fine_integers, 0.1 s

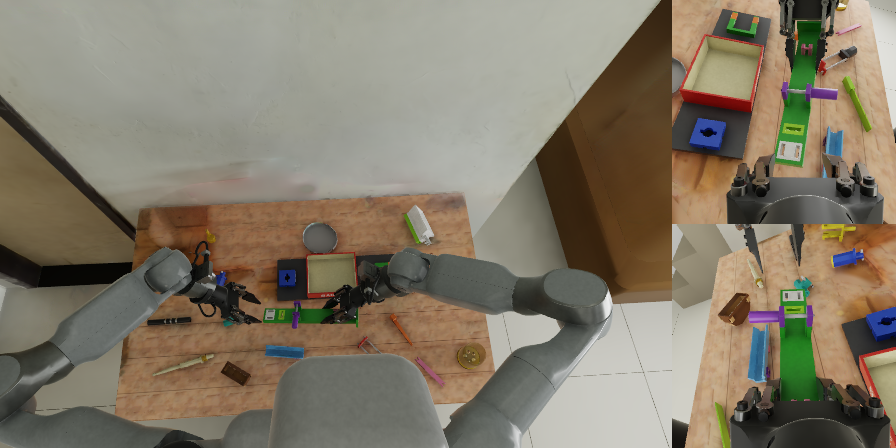R 344 1 109, -16 67 -72, 96 -8 -28, 40. L 350 174 150, -11 -60 -80, -97 -11 21, 56. Camera 48 -18 1272, 44 -2 -90, -4 -100 0
34403,71,10873,-18639,-15452,-4323,3997,34971,17411,14979,19515,-16291,4231,5595

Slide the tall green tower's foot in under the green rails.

34377,62,10873,-18640,-15456,-4319,0,35119,16403,14217,19160,-16602,3822,5488
